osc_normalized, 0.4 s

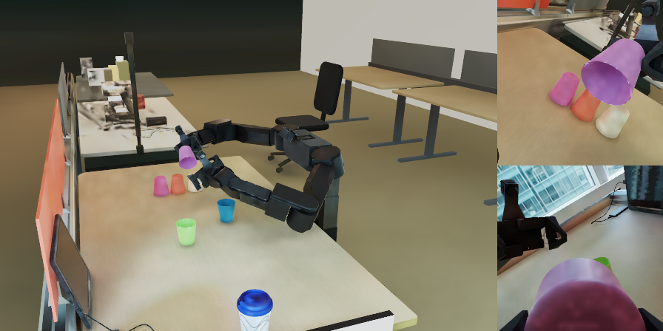R 641 -108 255, 36 93 -2, 83 -33 -45, 62. L 641 109 253, 30 -95 -9, -85 -31 43, 98. Base. Camera 1053 1737 878, -34 -88 -34, -93 36 0

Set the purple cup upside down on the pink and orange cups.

[0.033, -0.239, -0.065, -0.407, 0.129, -0.092, -0.14, 0.084, 0.177, -0.205, 0.401, 0.106, 0.155, -1.00, 0.000, 0.000, 0.000]
